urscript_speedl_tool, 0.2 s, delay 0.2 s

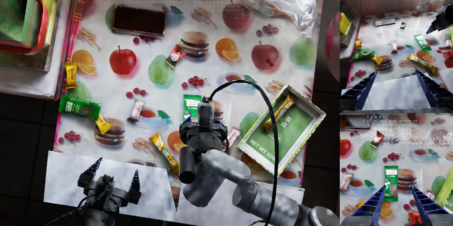R 93 1004 29, 2 84 55, 100 0 -4, 66. L -146 964 -108, 22 60 77, 95 3 -30, 103. Camera 1084, 0 100 4, 100 0 0

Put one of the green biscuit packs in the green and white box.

speedl(in_tool([-0.009, -0.028, 0.018, 0.07, 0.01, -0.07]), a=5) # right
rq_move(92) # right
speedl(in_tool([0.000, 0.000, 0.000, 0.00, 0.00, 0.00]), a=5) # left
rq_move(0) # left
